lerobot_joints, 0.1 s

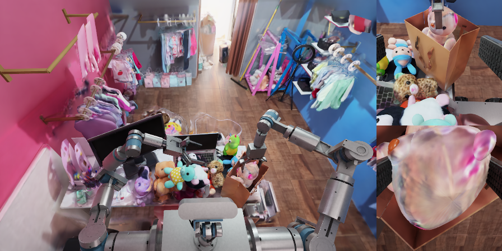R joints 29 61 -18 -82 115 94 46, 401 -315 308, -5 -5 -100, 6 -100 5, 85. L joints -149 -78 134 -115 -76 77 4, 399 -31 474, 4 -85 -52, -100 -4 -1, 92. Camera -122 48 1290, 66 -1 -75, -2 -100 -1
{"right_j1.pos": 28.6, "right_j2.pos": 61.3, "right_j3.pos": -18.3, "right_j4.pos": -82.0, "right_j5.pos": 115.3, "right_j6.pos": 94.3, "right_j7.pos": 45.6, "right_grip.pos": 91, "left_j1.pos": -149.5, "left_j2.pos": -78.1, "left_j3.pos": 133.6, "left_j4.pos": -115.2, "left_j5.pos": -75.9, "left_j6.pos": 76.8, "left_j7.pos": 3.8, "left_grip.pos": 98}

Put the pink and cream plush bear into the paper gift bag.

{"right_j1.pos": 27.9, "right_j2.pos": 59.9, "right_j3.pos": -18.9, "right_j4.pos": -84.5, "right_j5.pos": 114.2, "right_j6.pos": 91.7, "right_j7.pos": 46.4, "right_grip.pos": 72, "left_j1.pos": -149.3, "left_j2.pos": -78.2, "left_j3.pos": 133.9, "left_j4.pos": -115.1, "left_j5.pos": -75.8, "left_j6.pos": 76.8, "left_j7.pos": 4.0, "left_grip.pos": 100}
